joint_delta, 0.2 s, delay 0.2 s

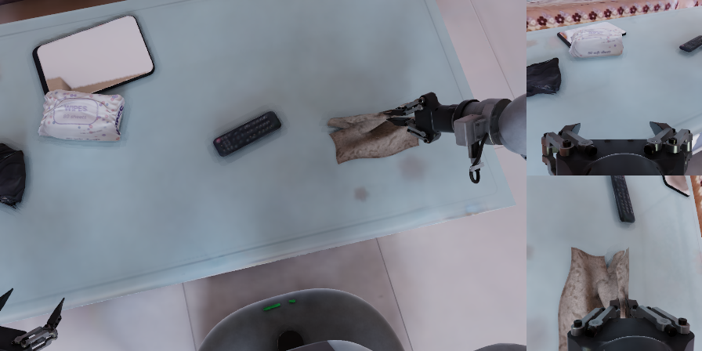R joints -108 -7 81 109 23 -8 -51, 505 -282 94, 48 44 -76, 83 5 56, 9. L joints 139 -51 -112 -123 -56 30 48, 300 450 91, 74 -30 -60, -38 -92 -1, 97. Camera 183 50 960, 28 -6 -96, -21 -98 0

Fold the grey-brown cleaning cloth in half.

R491712491645347547571491
